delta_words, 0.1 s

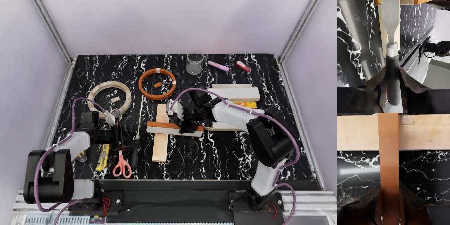R 37 894 465, -68 73 3, 6 1 100, 22. L -155 872 382, 83 51 25, 53 -84 -5, 19. Camera 949, -1 85 52, 100 2 0

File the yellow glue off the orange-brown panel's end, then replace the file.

R right 0 close 22 L left 4 up 9 away 16 tipnear 3 cw 2 tipright 1 close 19
